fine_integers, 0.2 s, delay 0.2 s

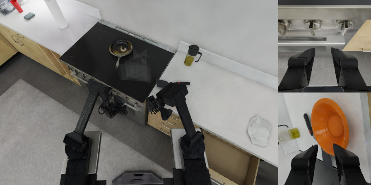R 337 -214 290, 50 -62 -61, -41 45 -79, 29. L 356 101 148, 62 -37 -69, -51 -86 0, 31. Camera -134 -35 1269, 47 1 -88, 0 -100 -2
33736,-21429,28987,-9069,24280,-12087,2922,35612,10077,14782,26167,-7156,11183,3100

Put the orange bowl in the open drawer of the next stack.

32691,-18953,24055,-8169,23881,-12602,2980,35628,10068,14797,26157,-7155,11199,3104
